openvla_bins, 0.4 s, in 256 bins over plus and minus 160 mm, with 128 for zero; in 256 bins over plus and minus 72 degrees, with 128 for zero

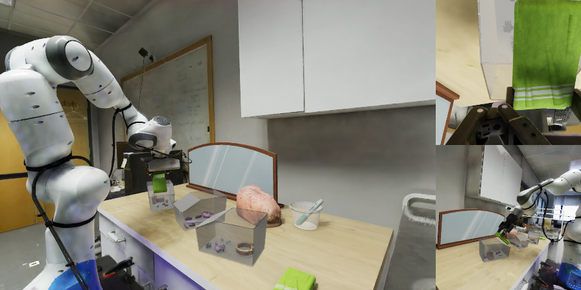R -304 160 1086, -21 76 61, -93 4 -36, 64. Camera 352, -3 -100 -4

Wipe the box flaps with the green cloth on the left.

152 128 138 128 128 128 70
